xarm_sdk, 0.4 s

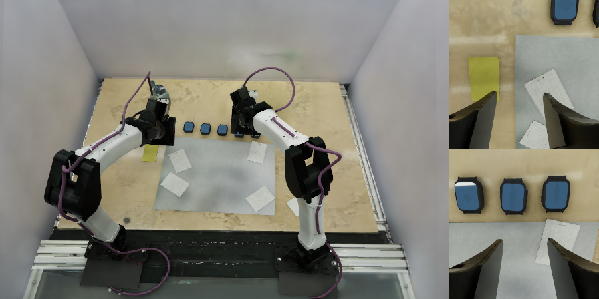R 443 -90 86, 53 1 -85, -1 -100 -1, 57. L 377 208 95, 57 -1 -82, -1 -100 0, 56. Camera -156 -34 966, 50 1 -86, 6 -100 2
right.set_servo_cartesian([443.4, -89.8, 86.0, -179.3, -32.3, -0.7])
right.set_gripper_position(554)
left.set_servo_cartesian([376.9, 208.2, 94.7, 179.8, -34.6, -0.2])
left.set_gripper_position(544)

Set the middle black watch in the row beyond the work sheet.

right.set_servo_cartesian([406.4, -160.7, 129.9, -178.3, -35.0, 1.9])
left.set_gripper_position(550)
